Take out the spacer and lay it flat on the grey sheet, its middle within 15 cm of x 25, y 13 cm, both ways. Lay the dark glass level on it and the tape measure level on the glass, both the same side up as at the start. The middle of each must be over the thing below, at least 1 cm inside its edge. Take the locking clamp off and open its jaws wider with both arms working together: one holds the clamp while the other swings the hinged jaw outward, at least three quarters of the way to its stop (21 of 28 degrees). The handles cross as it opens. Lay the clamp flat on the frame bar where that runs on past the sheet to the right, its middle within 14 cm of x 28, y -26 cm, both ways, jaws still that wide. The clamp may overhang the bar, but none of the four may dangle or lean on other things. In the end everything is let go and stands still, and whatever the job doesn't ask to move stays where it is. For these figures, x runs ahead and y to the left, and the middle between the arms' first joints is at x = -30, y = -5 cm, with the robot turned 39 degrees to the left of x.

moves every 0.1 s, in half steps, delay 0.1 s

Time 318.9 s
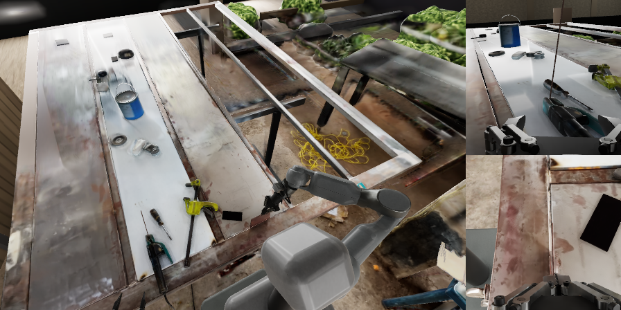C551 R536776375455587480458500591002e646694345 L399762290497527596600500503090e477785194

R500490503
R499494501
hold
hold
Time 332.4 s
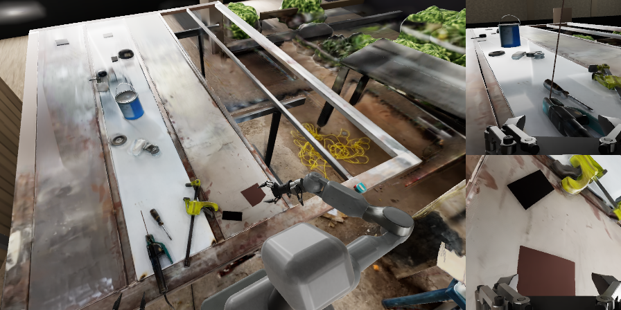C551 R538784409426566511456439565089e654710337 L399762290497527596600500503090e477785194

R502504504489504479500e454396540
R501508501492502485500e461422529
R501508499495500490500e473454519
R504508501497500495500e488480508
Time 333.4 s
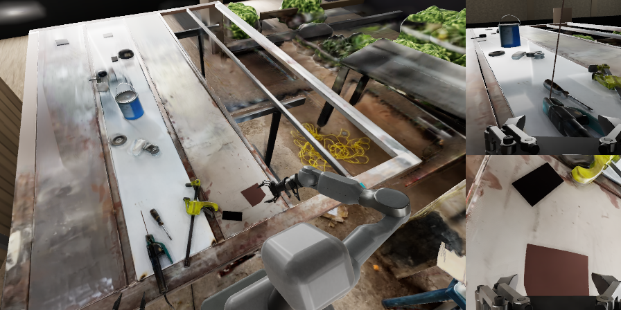C551 R538785409433574508451448570089e646692344 L399762290497527596600500503090e477785194

R484480509497510500500e486476507
R475470513496512499500e477464511
R467464516496512499500e468454515
R460460518493516499500e459446517
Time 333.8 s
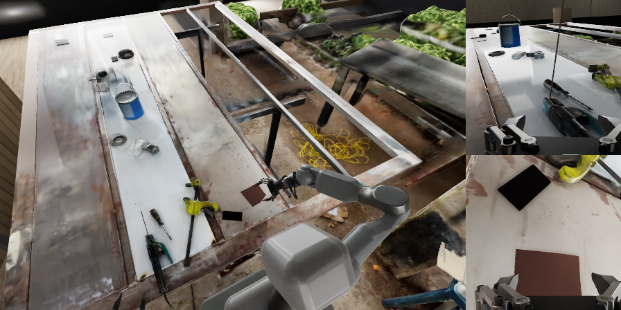C551 R533779412434574511458451576089e642686346 L399762290497527596600500503090e477785194

R454462516490518496500e450438517
R450462512490518496500e442432518
R447464509490520494500e433430515
R446470503488522489500e427428513
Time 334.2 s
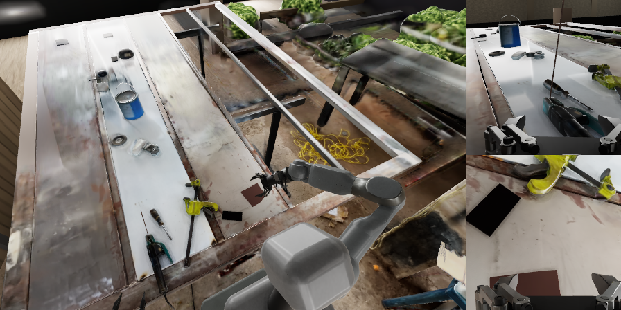C551 R524772414437576515471459587089e631674349 L399762290497527596600500503090e477785194

R440474492487522491500e418430511
R441484482487522488500e413432508
R444494472485520484500e408436504
R444500461485520484500e404440500
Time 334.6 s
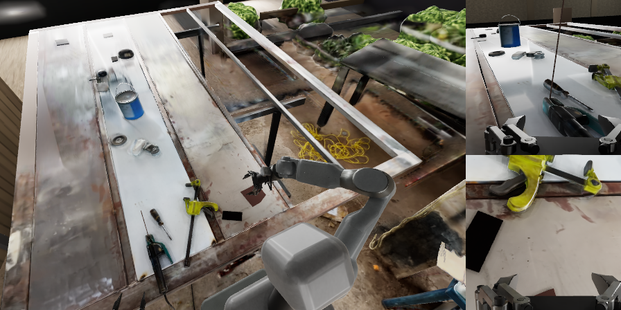C551 R514768412444582516483471594089e618662350 L399762290497527596600500503090e477785194

R451508456485520484500e402446496
R457516446485518481500e403452492
R464522441483516480500e404460490
R468524437485514481500e409468489
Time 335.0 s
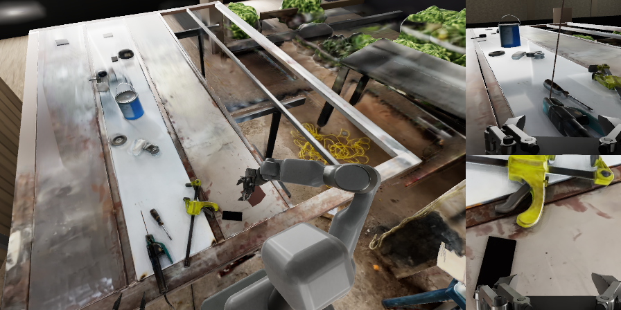C551 R503770401458590511498487599089e597652349 L399762290497527596600500503090e477785194

R475526441488514481500e418474487
R481524440488512481500e426480487
R485522444489508482500e434484487
R489518455492506488500e447488488
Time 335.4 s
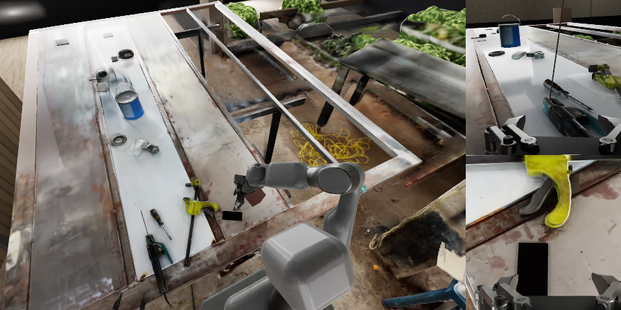C551 R499774388471595505507497600089e583647347 L399762290497527596600500503090e477785194

R492514469495506490500e463492491
R499510483498502493500e477496496
R498504493e489498498
hold
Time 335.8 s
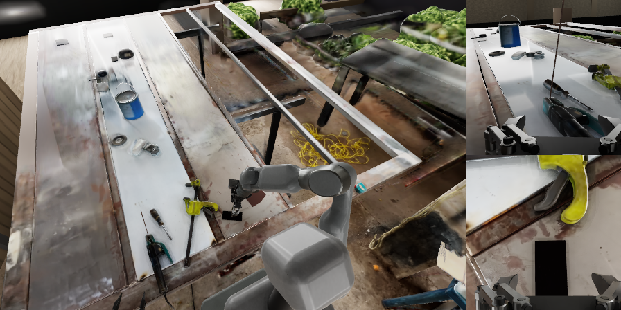C551 R498776384475597504509498600089e577646346 L399762290497527596600500503090e477785194

hold
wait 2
R500542500e480514517
R500620500e446546549
R509646492e438558558
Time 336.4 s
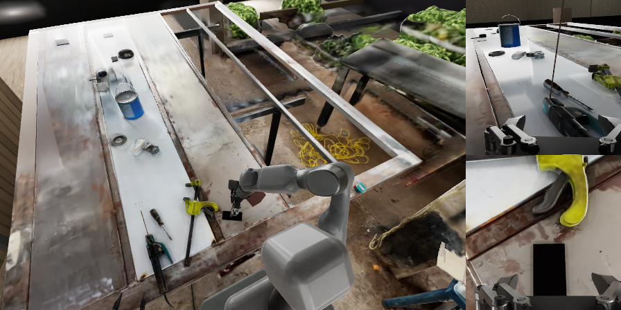C551 R496785386473596506509497600089e574648348 L399762290497527596600500503090e477785194

R516590485494500495500e462536533
R507526493
hold
hold
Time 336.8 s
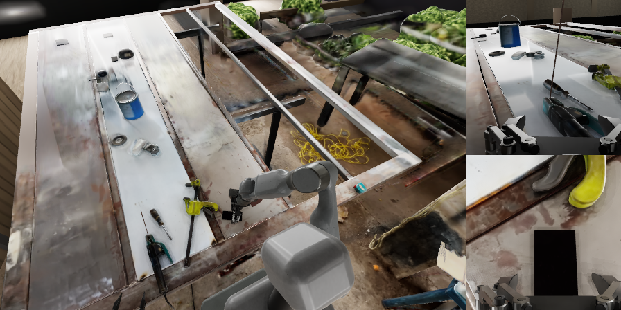C551 R498796384475597503509499600089e568653353 L399762290497527596600500503090e477785194

hold
R500498503501502499460
R500500503501502499460
R500500503500500500460
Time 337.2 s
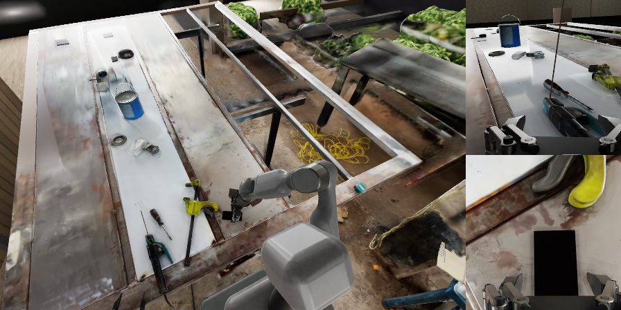C551 R498796384475597503509499600068e568653353 L399762290497527596600500503090e477785194

R499498501500500500460
R500500500500500500460
R500500500500500500460
R500500500500500500460
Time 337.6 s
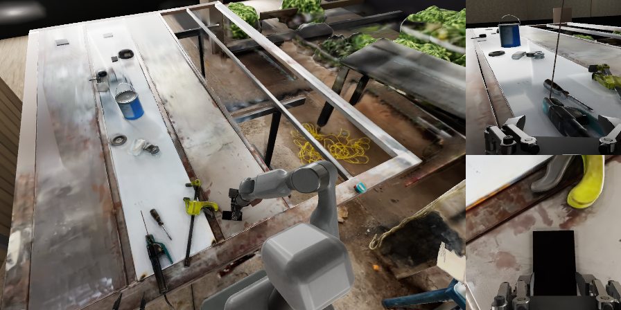C551 R498796384475597503509499600051e568653353 L399762290497527596600500503090e477785194

hold
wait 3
R500502500500500500514
R500504500500500500506
R500504500e516510512
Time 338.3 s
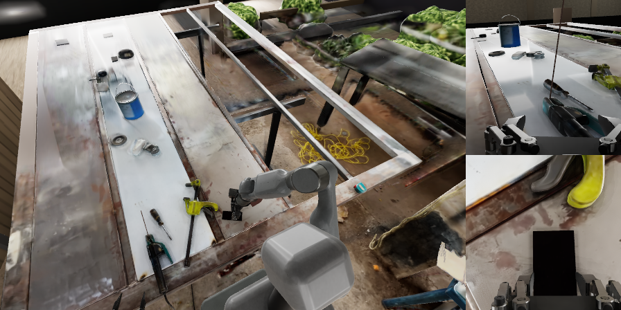C551 R498796384475597503509499600058e568654354 L399762290497527596600500503090e477785194

Re516508512
hold
hold
hold
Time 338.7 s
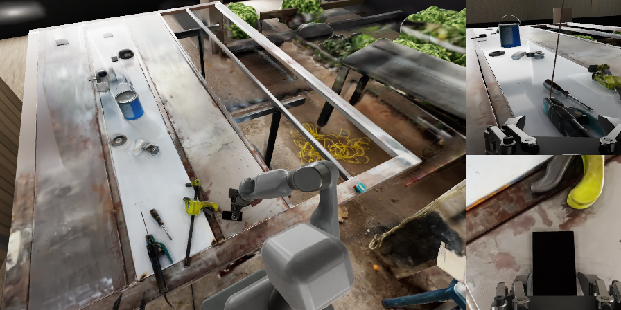C551 R498796384475597503509499600058e570655355 L399762290497527596600500503090e477785194

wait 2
R501502499500500500460
R501502499500500500460
R504502498500500500460
R504502498500500500460
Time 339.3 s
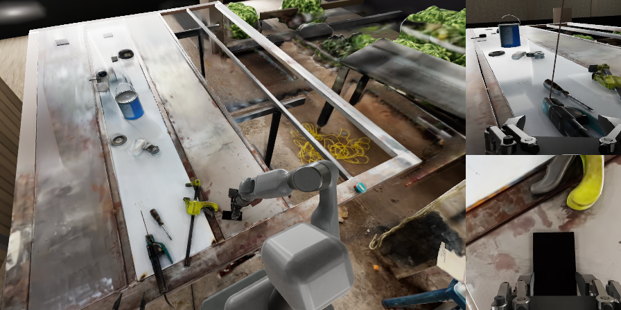C551 R498796384475597503509499600051e570654355 L399762290497527596600500503090e477785194

R504502498500500500460
R504502498
R503502497
R504502498
R504502498
R504502498
R504502498
R504502498
R503502497
R503502497
R504502498
R504502498
R504502498
R504502498
R503478500e500484484
R503434500e506458457
R499414501e511450446
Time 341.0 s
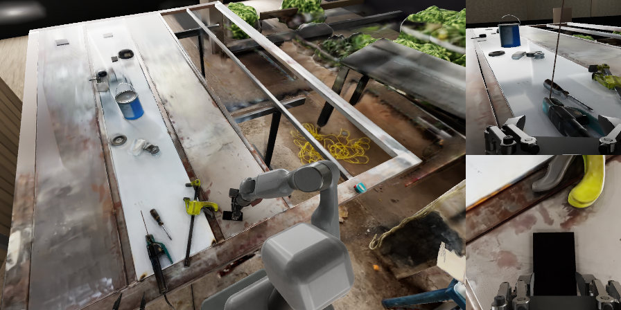C551 R499792383476597502509500600051e570652353 L399762290497527596600500503090e477785194

R493444507e506470466
R499480504
R500496500
R500496500
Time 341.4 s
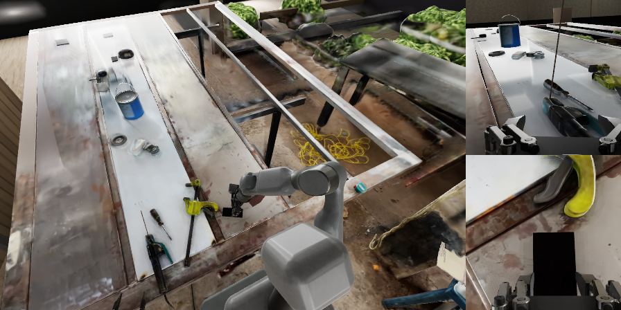C551 R498786384475597503509499600051e571648348 L399762290497527596600500503090e477785194

R500496500
R499496501
R499496501
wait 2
R530500551500520500490e516506509
R613510650501560501490e559522530
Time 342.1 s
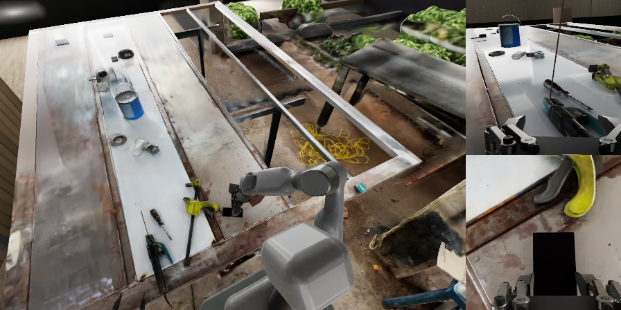C551 R500785386475597504514499599051e574649349 L399762290497527596600500503090e477785194

R701528716501590501490e595538544
R650526635500560500490e566528531
R608526571499536499490e542522519
R547512528497518500490e520512510
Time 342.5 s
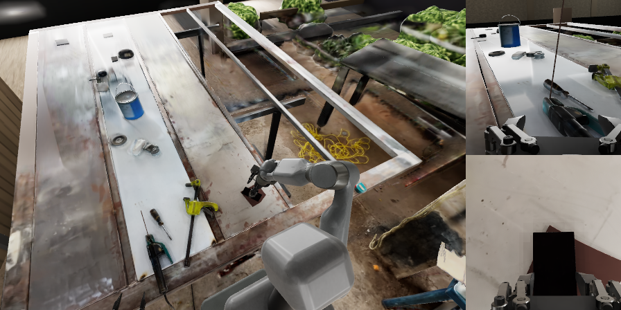C551 R527789415479597515554499584052e584653353 L399762290497527596600500503090e477785194

R529508518499510499490
hold
hold
hold
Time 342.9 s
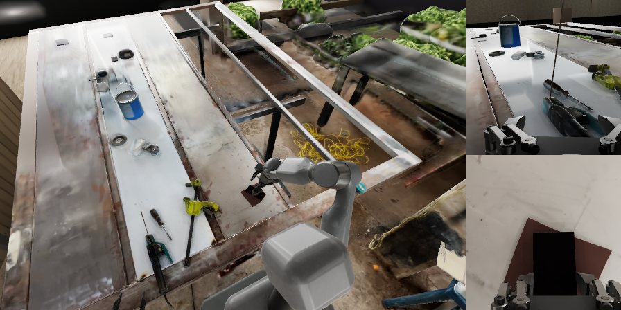C551 R531790417480597515558499581052e586654355 L399762290497527596600500503090e477785194

hold
R500514500e498506506
R500534500e491516516
R501540499e490518518
R503524497e494510510
R503508500
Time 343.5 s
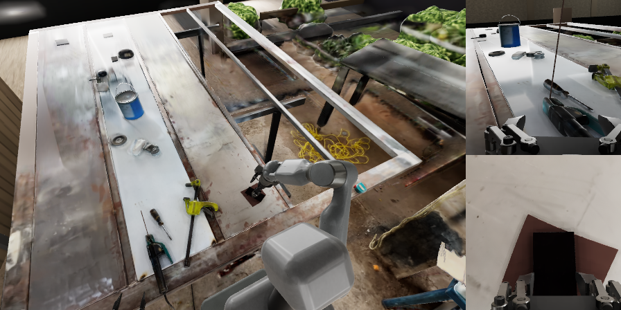C551 R531795417480597515558499582052e585656356 L399762290497527596600500503090e477785194

hold
hold
hold
R500500503501500499538
R501500501500500500538
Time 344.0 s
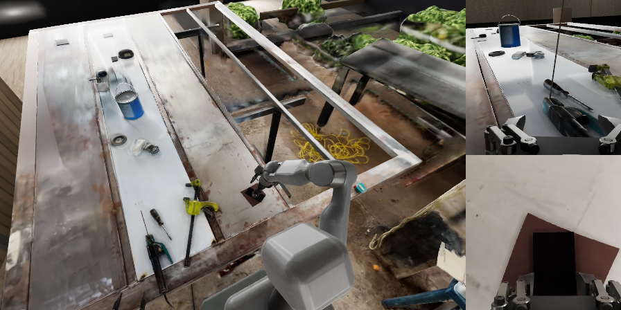C551 R531795417480597515558499581055e585656357 L399762290497527596600500503090e477785194

R500500500500500500533
R500500500500500500514
hold
hold
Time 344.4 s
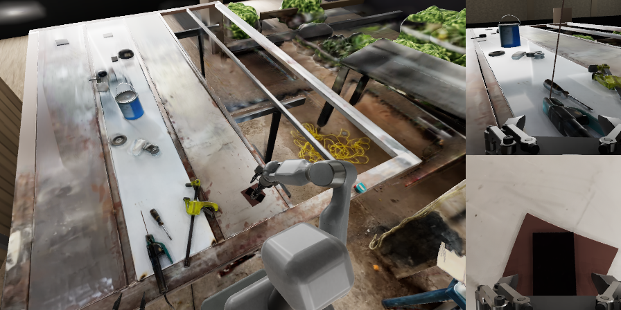C551 R531795417480597515558499581088e585656356 L399762290497527596600500503090e477785194

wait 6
R500474500e498484485
R500426500e495458458
R500410503e494450449
R499444507e497470468
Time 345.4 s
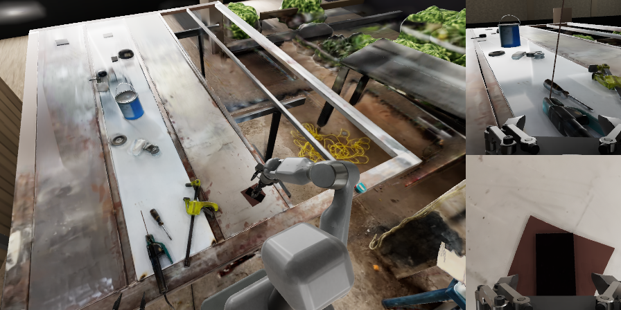C551 R531785417480597515558500582088e584652353 L399762290497527596600500503090e477785194

R502484504
hold
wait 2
R497500497499498501500e504502501
R487504494498496506500e515510510
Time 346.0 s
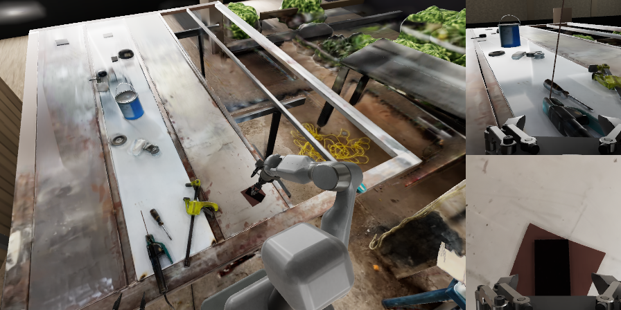C551 R531783417480597515557499582088e585650351 L399762290497527596600500503090e477785194

R471508493495494512500e532522521
R455512490493490517500e549538532
R446510492492488525500e563552540
R443506495490488529500e579566543
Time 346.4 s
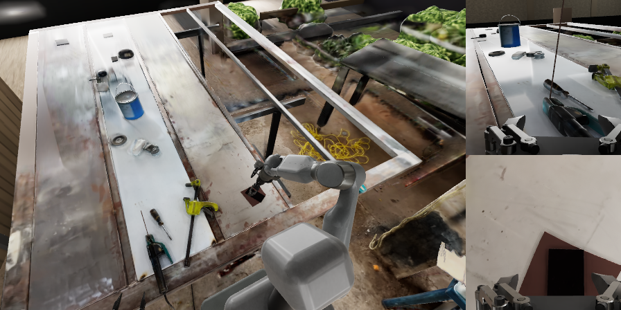C551 R523785415469595509551508586088e593657355 L399762290497527596600500503090e477785194

R449498506492490533500e592580541
R460488518494494537500e603592535
R478480534497498540500e612604524
R505472552500502540500e618614508
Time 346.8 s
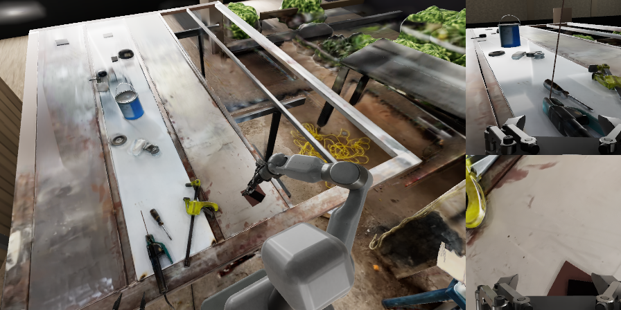C551 R515783418447585503540522589088e612673361 L399762290497527596600500503090e477785194

R540470570504508538500e623620491
R580472587506516535500e624624471
R625476597510522531500e623622449
R672486602513530525500e619618426
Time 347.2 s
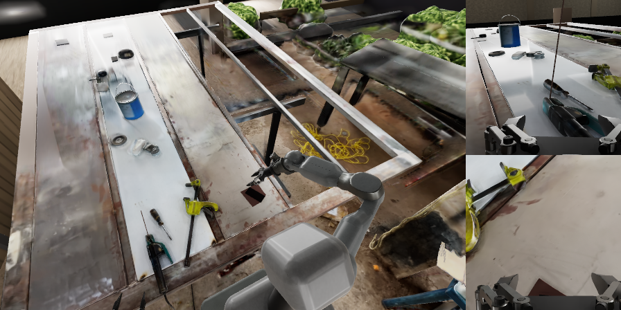C551 R529777434430570511540526588088e635696356 L399762290497527596600500503090e477785194

R717496593512536519500e610610405
R758506576513540512500e601598386
R792516556512544505500e589582373
R815520525510546498500e574568365
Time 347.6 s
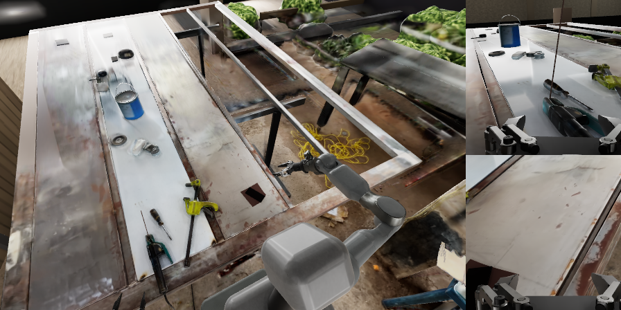C551 R576778449430562535558521579088e654714336 L399762290497527596600500503090e477785194

R827524490508548491500e562552357
R825518456506548490500e548538355
R813512427503544487500e534524362
R792506406502542483500e522512373
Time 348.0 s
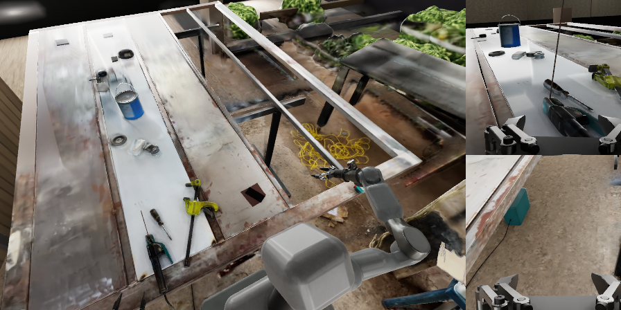C551 R631782444447565555578513561088e664723314 L399762290497527596600500503090e477785194

R756496395500538484500e513504383
R716490392499532486500e507498399
R674488403499528486500e502496419
R624488423498520490500e498496439
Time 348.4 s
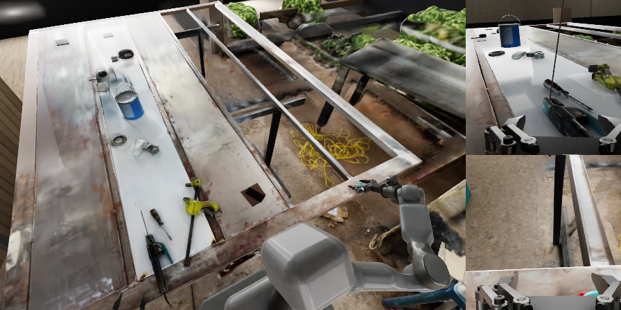C551 R682781422472570565592501538088e667724292 L399762290497527596600500503090e477785194

R571492450500512494500e499496465
R531496480501506499500e499498483
R508498494
hold
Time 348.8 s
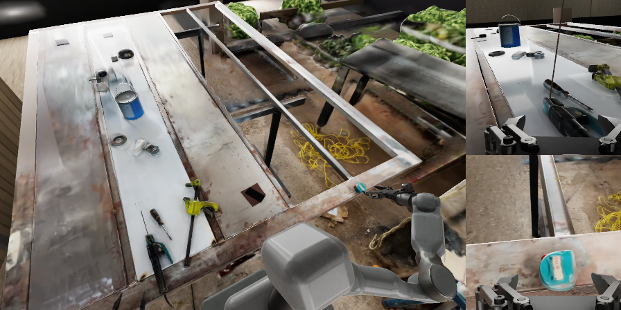C551 R691780416477571566594500533088e666723287 L399762290497527596600500503090e477785194

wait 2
R495518514500496500500e503494518
R486558543499490501500e502488561
R485592562497486500500e500484594
R490580553497490497500e498486584
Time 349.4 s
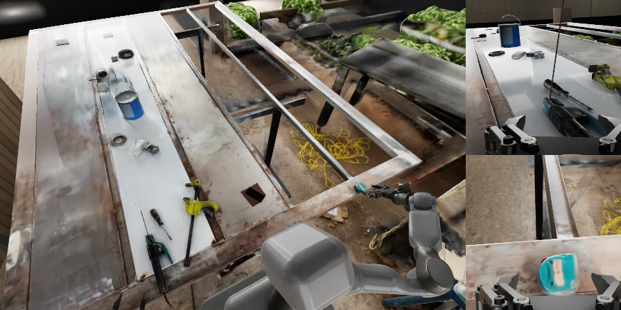C551 R689789423471570566592500539088e667722293 L399762290497527596600500503090e477785194

R499542523496496496500e498494541
R500514506
hold
hold
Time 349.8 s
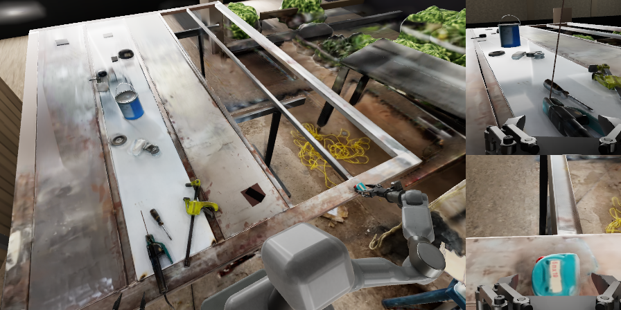C551 R689794426472571564591500541088e666721301 L399762290497527596600500503090e477785194

hold
hold
R500500500500500500460
R500500500500500500460
R500500500500500500460
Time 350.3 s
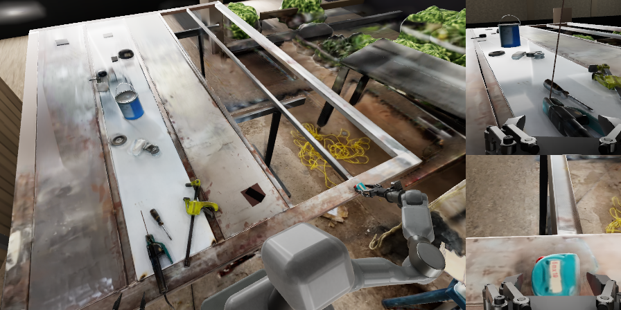C551 R689794426472571564591500541058e666721301 L399762290497527596600500503090e477785194

R500500500500500500460
R500500500500500500460
R500500500500500500460
R500500500500500500460
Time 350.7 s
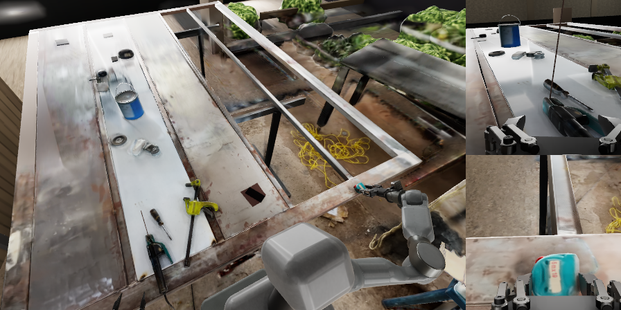C551 R689794426472571564591500541054e666720301 L399762290497527596600500503090e477785194

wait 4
R501478499e501490496
R501434499e502472489
R500418503e502468489
R500450503e501480493
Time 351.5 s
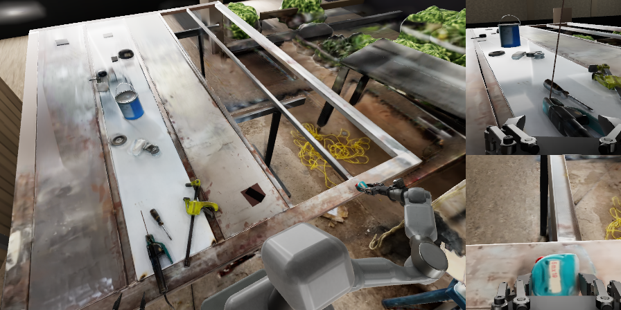C551 R689785426471571564591500541054e667718300 L399762290497527596600500503090e477785194

R500486500
hold
R500496500
R500496500
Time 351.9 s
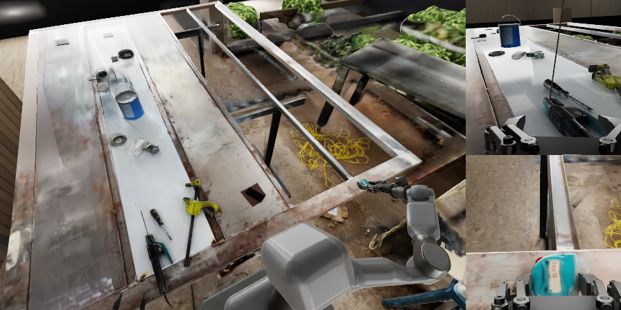C551 R689783426472572564591500541054e667716300 L399762290497527596600500503090e477785194

R500496500
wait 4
R464502519500494500490e499500510
R366506563500476500490e496500544
R227512606500450500490e487502587
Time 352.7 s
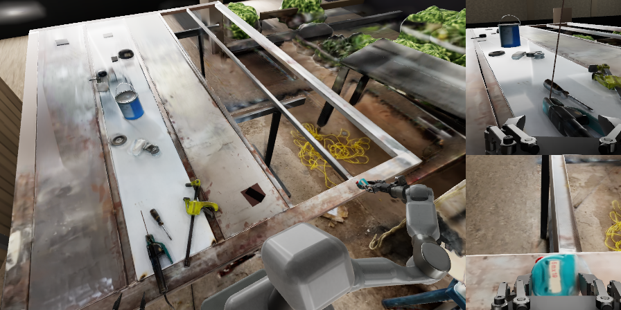C551 R681784430469572563589499545054e666716303 L399762290497527596600500503090e477785194

R282508577499460501490e489502570
R220510559499450501490e478502588
R123516537500434497490e464502615
R184508516499444501490e469502593
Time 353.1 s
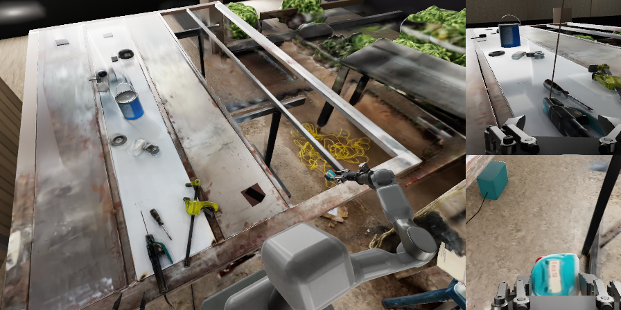C551 R622786445449572547567499574054e662716319 L399762290497527596600500503090e477785194

R173506464499440501490e459504597
R149512416501434499490e444504608
R213502417500444503490e455504583
R268500396499452501490e455502572
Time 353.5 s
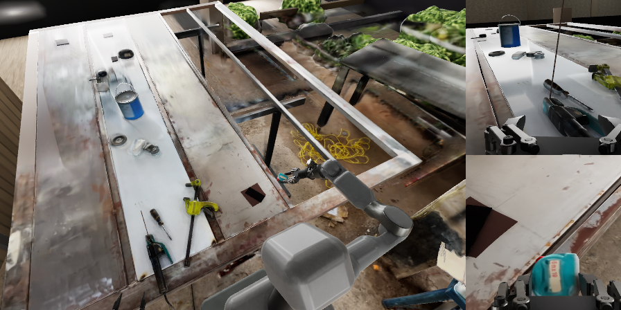C551 R566787436435571525536500593054e655717337 L399762290497527596600500503090e477785194

R299502392501458499490e452504567
R314496384501458501490e457504558
R422500447501480501490e480502525
R490502494
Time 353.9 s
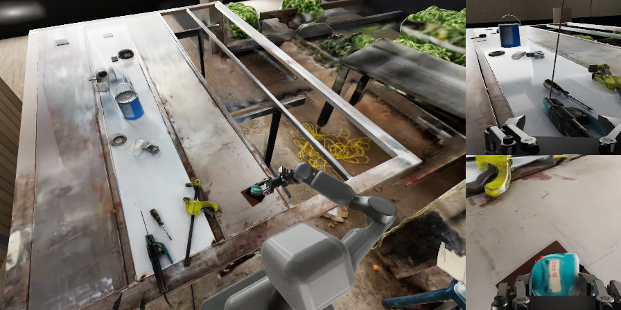C551 R531787417430571508511500599054e647718348 L399762290497527596600500503090e477785194

hold
hold
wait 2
R500514503e497502503
R499534501e496506504
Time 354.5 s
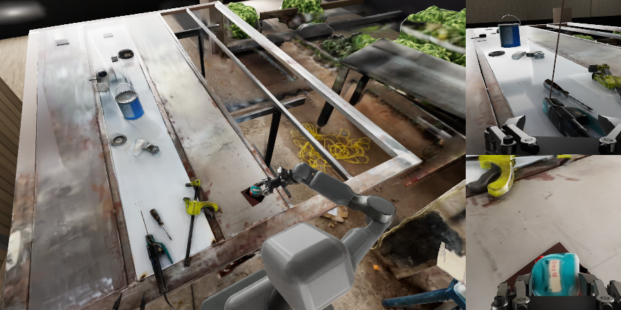C551 R531787417430571508510499599054e647718349 L399762290497527596600500503090e477785194

R500542500e496508504
R500526497e497504503
R500506500
hold
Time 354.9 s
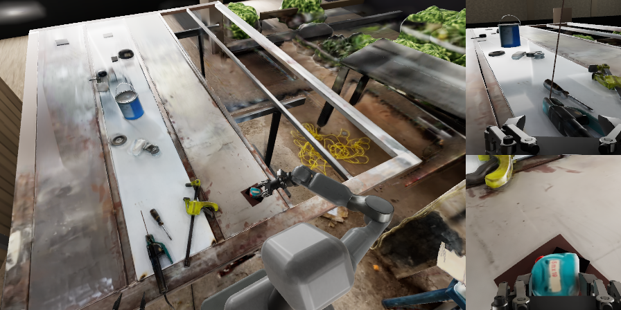C551 R531792417430571507510499600054e646719349 L399762290497527596600500503090e477785194

hold
hold
R500502500500502500536
R500502500500502500536
R501502499499500499531
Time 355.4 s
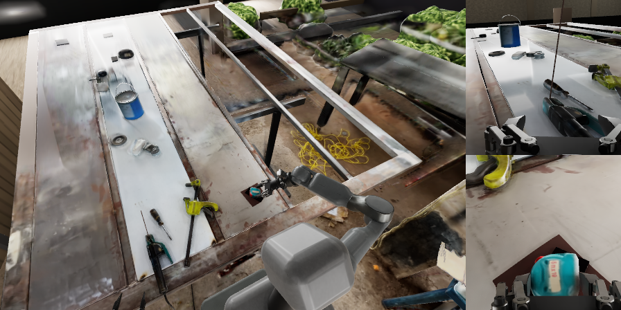C551 R531792418430571508511499599067e646719349 L399762290497527596600500503090e477785194

R500502500499500499513
hold
hold
hold
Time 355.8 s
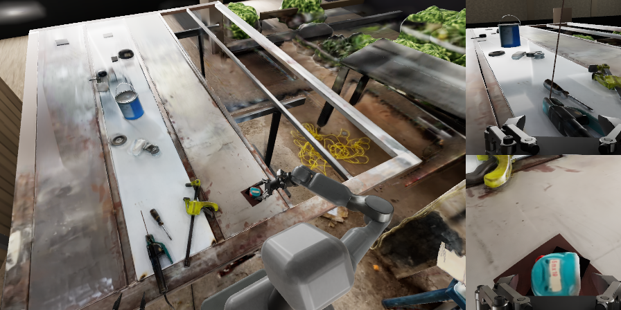C551 R531793417430571508511500599088e647718349 L399762290497527596600500503090e477785194

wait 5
R514486499e508494491
R544456499e524486470
R566432497e535482454
R558440501e531488458
R528468501e517496478
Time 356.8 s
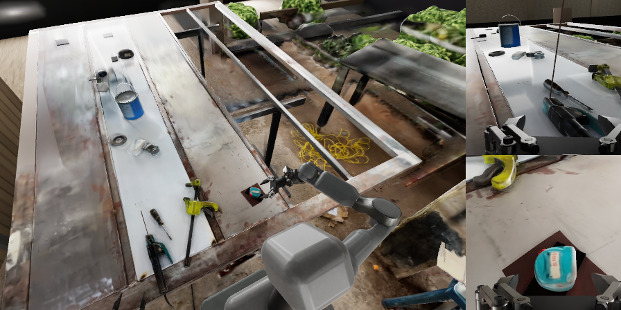C551 R541783417430572507510500599088e650716344 L399762290497527596600500503090e477785194

R507490498
hold
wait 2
R507504495e504500493
R522512490502500504500e514504478
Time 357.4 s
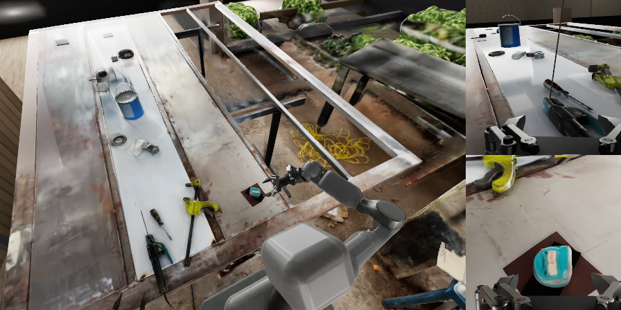C551 R542782416430571508511500599088e653716340 L399762290497527596600500503090e477785194

R544520480503502508500e528506453
R567532466501506511500e541508427
R584536454501510514500e548506404
R593536441503512518500e550508384
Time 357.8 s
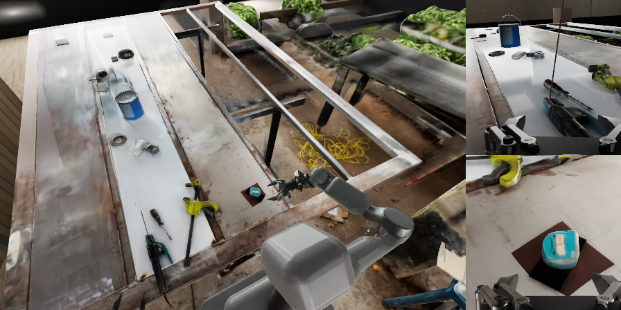C551 R552787410425565511512498599088e659717328 L399762290497527596600500503090e477785194

R595528426504514522500e546506364
R593518416506518524500e538502349
R588510407506520527500e526496341
R581498403509522529500e511492336
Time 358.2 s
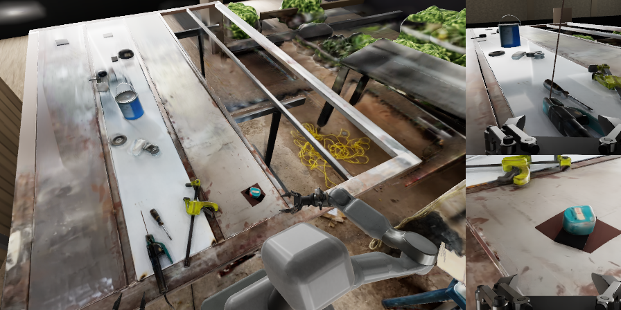C551 R568790394415549521521495598088e665718301 L399762290497527596600500503090e477785194

R572486404510526528500e497488334
R561472407513526528500e482484340
R550460416514526526500e471482352
R545456428514528523500e462482368
